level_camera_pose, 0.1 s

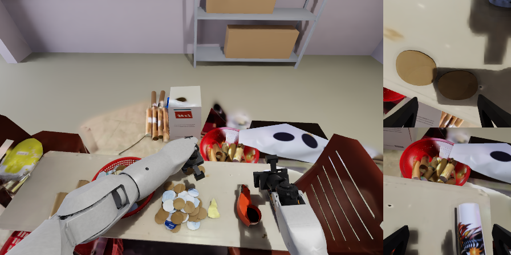R 332 740 428, 5 63 77, 99 -13 4, 89. L 5 832 513, 3 99 14, -90 9 -42, 63. Base. Camera 880, 1 73 69, 100 -1 0
R583685357505563577599487504089 L501708378503599514410509458063 B500500500

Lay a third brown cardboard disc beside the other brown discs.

L499703375503599516416512446063
